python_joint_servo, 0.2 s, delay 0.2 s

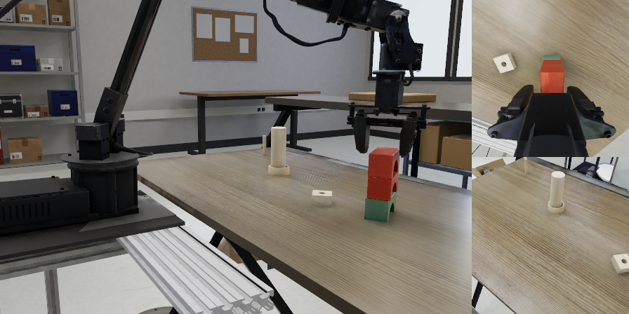R joints -35 22 -7 1 75 -67, 312 -220 95, -1 0 -100, 50 -86 -1, 43. Camera -142 -599 186, 50 84 -19, 86 -51 0
arm.servo_j([-0.618, 0.388, -0.119, 0.022, 1.305, -1.161])
arm.gripper.move(0.043)

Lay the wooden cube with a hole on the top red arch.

arm.servo_j([-0.534, 0.186, 0.055, 0.018, 1.330, -1.239])
arm.gripper.move(0.050)
